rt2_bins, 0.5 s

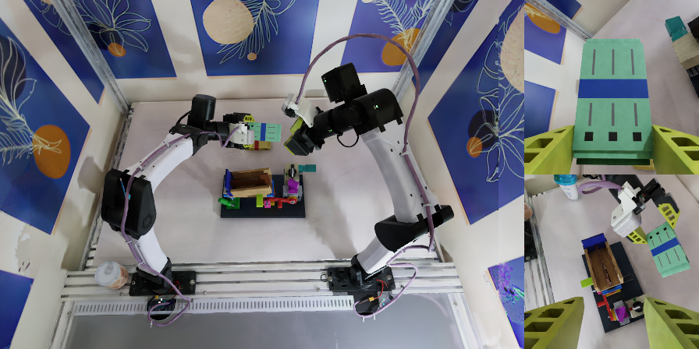R 280 -86 364, 23 67 -71, 92 -38 -5, 45. L 422 22 220, 34 -81 -47, -73 8 -67, 56. Camera -169 -15 949, 51 1 -86, -2 -100 -2

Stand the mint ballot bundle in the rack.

0 130 144 109 126 134 133 131 97 122 148 126 70 112 212
